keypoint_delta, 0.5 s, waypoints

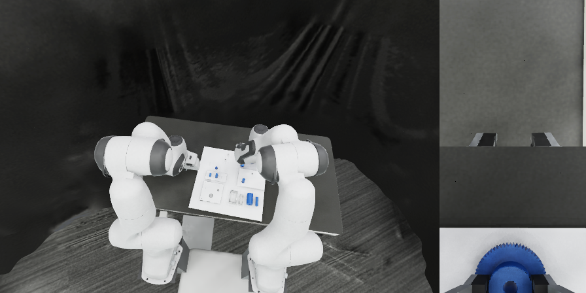R 211 1169 656, 0 100 2, 98 1 -18, 33. L -184 1161 580, 0 100 1, 99 0 -16, 25. Camera 1215, 2 85 53, 100 -2 0

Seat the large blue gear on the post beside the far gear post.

R414466495513501494487500499 L503490499496501498505501498
